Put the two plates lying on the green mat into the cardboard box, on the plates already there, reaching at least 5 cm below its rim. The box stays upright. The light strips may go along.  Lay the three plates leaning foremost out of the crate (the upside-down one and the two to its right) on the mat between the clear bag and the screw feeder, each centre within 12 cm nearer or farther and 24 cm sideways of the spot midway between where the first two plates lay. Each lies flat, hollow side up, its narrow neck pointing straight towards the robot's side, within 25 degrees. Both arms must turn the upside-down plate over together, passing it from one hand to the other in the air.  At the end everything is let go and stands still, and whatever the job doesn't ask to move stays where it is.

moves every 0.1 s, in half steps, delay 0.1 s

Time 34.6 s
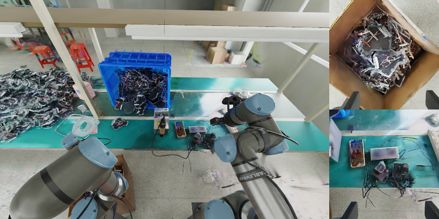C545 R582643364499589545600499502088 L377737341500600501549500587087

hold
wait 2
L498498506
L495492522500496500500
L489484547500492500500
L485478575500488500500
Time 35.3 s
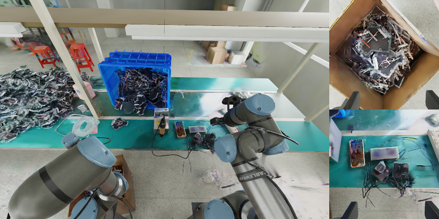C545 R582643364499589545600499502088 L377736344499600500548500588087

L486474601500484500500
L492472624500480500500
L501470644500478500500
L514472659500478498500
L532476670502476498500
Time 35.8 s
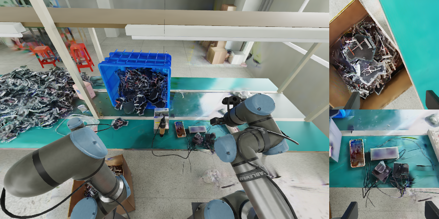C545 R582643364499589545600499502088 L375730370499600500535500594087

L551482677500474498500
L569488679500474500500
L586494674500474500500
L598500662500476500500
L609504647500476498500
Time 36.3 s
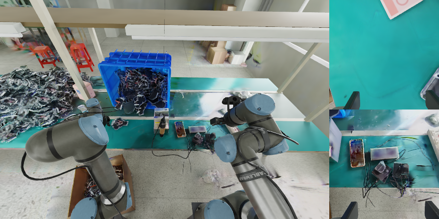C545 R582643364499589545600499502088 L388726411499600501516499599087

L610508629498478498500
L606510607498480500500
L593512584498486500500
L573510559500490500500
L546508537500494500500
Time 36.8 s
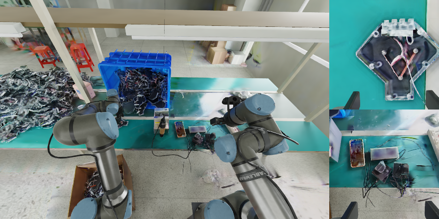C545 R582643364499589545600499502088 L411728437500600500500500600087

L521504515
L506502504
hold
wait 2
L500528500
L502576496
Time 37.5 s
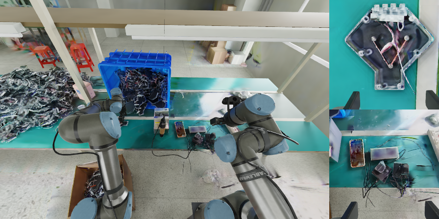C545 R582643364499589545600499502088 L416728440500600500498500600087

L504596494
L504564494
L502520498
hold
hold
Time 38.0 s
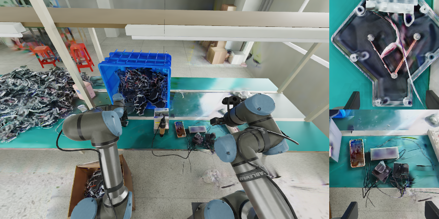C545 R582643364499589545600499502088 L416741439500600500498500600087

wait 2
L502502498500502498485
L502506498500504498485
L502504500500502498460
L498502502500500500460
L498500500500500500460
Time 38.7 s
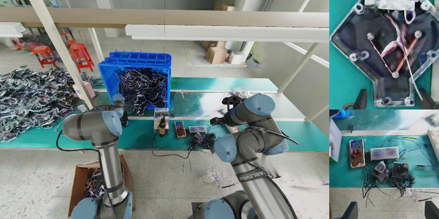C545 R582643364499589545600499502088 L417742439500600500500500600063

L498500500500500500460
L498500500500500500460
L498500500500500500460
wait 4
L498478496
L498456492
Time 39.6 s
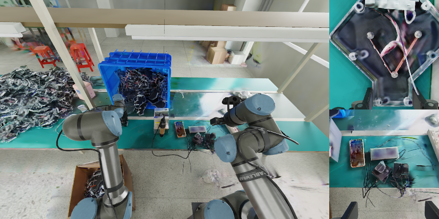C545 R582643364499589545600499502088 L416741439500600500500500600054

L499416478
L500394468
L500422474
L501466488
hold
